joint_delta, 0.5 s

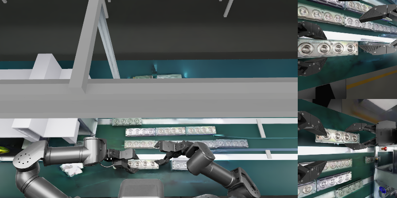R joints -18 -54 26 -147 -16 66 62, 311 -72 139, 1 60 -80, 100 0 1, 77. L joints 73 121 58 -140 70 40 -10, 262 43 100, 0 -52 -86, -100 0 0, 54. Camera 54 -39 1281, 48 1 -88, 0 -100 -1

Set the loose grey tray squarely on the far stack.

R529533503395493604456501 L500500500500500500500460
